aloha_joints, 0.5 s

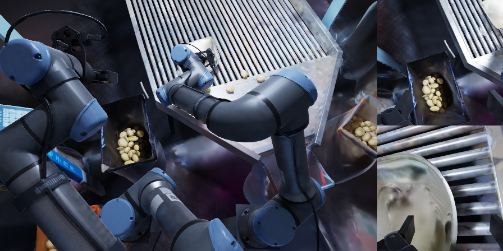R joints -51 -127 -91 -48 58 114, 701 -33 51, 38 -37 -85, -92 -28 -29, 87. L joints -45 -53 -110 -84 70 39, 376 306 437, 50 1 -87, 1 -100 -1, 88. Camera -17 18 1014, 40 2 -92, 4 -100 0
[-0.787, -0.927, -1.914, -1.472, 1.223, 0.688, 1.00, -0.889, -2.217, -1.587, -0.832, 1.009, 1.984, 1.00]

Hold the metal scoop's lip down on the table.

[-0.787, -0.927, -1.914, -1.472, 1.223, 0.688, 0.51, -0.889, -2.217, -1.584, -0.843, 1.010, 1.994, 0.51]
